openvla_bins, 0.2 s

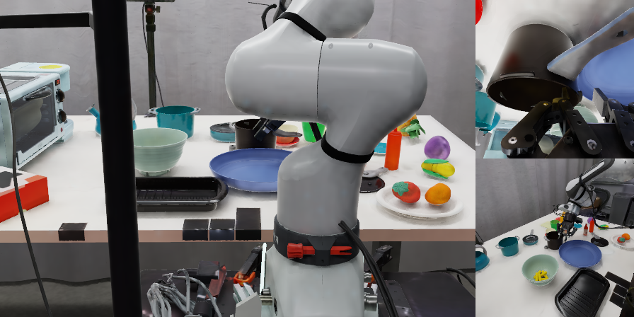R 54 -63 1492, -62 77 17, 14 33 -93, 39. Camera 480, 0 -95 -31

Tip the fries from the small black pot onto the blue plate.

128 128 128 128 128 127 115
